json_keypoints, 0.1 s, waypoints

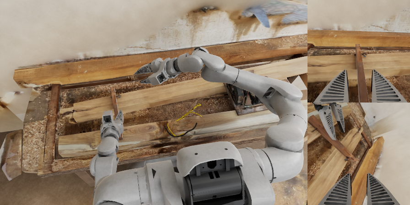R 563 100 309, 38 63 -67, 56 42 71, 39. L 467 253 159, 82 -4 -56, -2 -100 5, 60. Camera -115 138 1203, 51 -8 -86, -16 -99 0
{"right": {"points": [517.1, 23.9, 390.0, 546.1, 87.4, 288.1, 579.0, 112.6, 330.3]}, "left": {"points": [367.7, 257.7, 227.2, 466.0, 213.3, 161.3, 467.2, 292.8, 157.6]}}

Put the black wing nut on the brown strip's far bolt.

{"done": true}
